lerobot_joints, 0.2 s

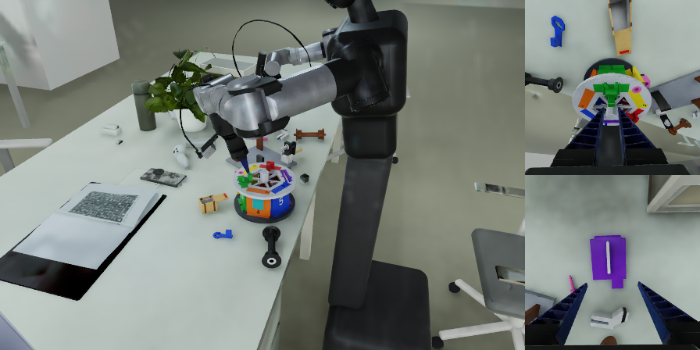R joints -40 -59 38 -68 -64 63 -69, 434 -432 54, 25 -5 -97, -17 -99 1, 95. L joints -70 57 -67 -95 96 82 6, 317 147 157, -22 -13 -97, 52 -86 0, 27. Camera -52 1177 834, 25 -80 -54, -96 -29 0
{"right_j1.pos": -40.1, "right_j2.pos": -59.5, "right_j3.pos": 38.3, "right_j4.pos": -67.7, "right_j5.pos": -64.4, "right_j6.pos": 63.3, "right_j7.pos": -68.5, "right_grip.pos": 92, "left_j1.pos": -69.6, "left_j2.pos": 57.1, "left_j3.pos": -66.6, "left_j4.pos": -94.9, "left_j5.pos": 95.5, "left_j6.pos": 82.1, "left_j7.pos": 6.5, "left_grip.pos": 27}

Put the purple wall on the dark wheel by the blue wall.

{"right_j1.pos": -40.3, "right_j2.pos": -59.2, "right_j3.pos": 38.2, "right_j4.pos": -67.8, "right_j5.pos": -64.3, "right_j6.pos": 62.8, "right_j7.pos": -68.7, "right_grip.pos": 92, "left_j1.pos": -69.6, "left_j2.pos": 57.1, "left_j3.pos": -66.6, "left_j4.pos": -94.9, "left_j5.pos": 95.5, "left_j6.pos": 82.1, "left_j7.pos": 6.5, "left_grip.pos": 27}
